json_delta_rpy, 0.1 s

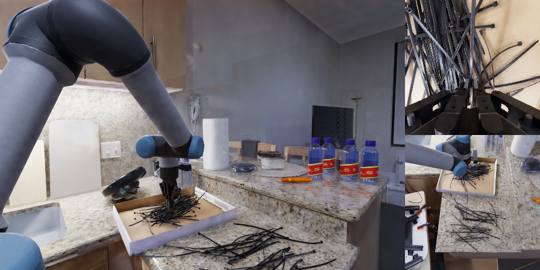R 481 363 56, 0 0 -100, -3 -100 0, 4. Camera 43 -302 384, 68 73 -7, 73 -68 -2

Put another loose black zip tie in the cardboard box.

{"arm": {"position": {"x": -0.4, "y": 0.2, "z": -0.7}, "rotation": {"roll": 0.0, "pitch": 0.1, "yaw": 0.1}, "grip": 0.03}}
